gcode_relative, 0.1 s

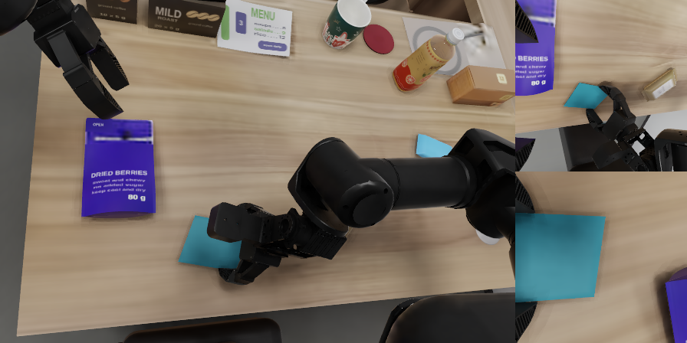R 252 35 -5, 7 32 -95, 97 -23 0, 88. L 433 216 182, -52 -56 -64, -80 6 60, 94. Camera 151 201 724, 31 -30 -90, -9 -95 29

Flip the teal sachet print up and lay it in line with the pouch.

T1 G91 G1 X-0.5 Y-0.1 Z3.9 A0.0 B0.0 C0.0 S74.2
T2 G91 G1 X1.5 Y-2.6 Z1.1 A-0.9 B0.1 C0.5 S94.4
